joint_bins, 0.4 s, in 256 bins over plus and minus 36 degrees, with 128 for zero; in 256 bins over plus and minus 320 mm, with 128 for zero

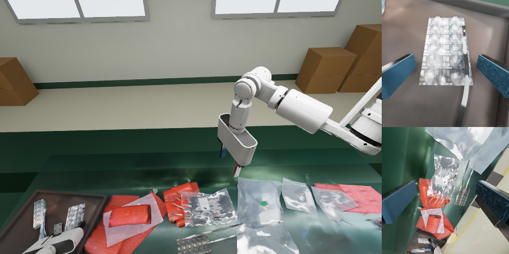R joints -9 93 21 -49 68 99 116, 475 -136 324, 0 0 -100, -93 -38 0, 84. L joints -62 -96 88 -101 25 29 -28, 363 530 36, 68 21 -70, 30 -95 0, 86. Torso joints 368. Base. Camera 58 2 879, 75 1 -66, 0 -100 -1

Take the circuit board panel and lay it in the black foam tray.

128 128 128 128 128 128 128 232 129 127 128 126 129 128 128 231 128 128 128 128
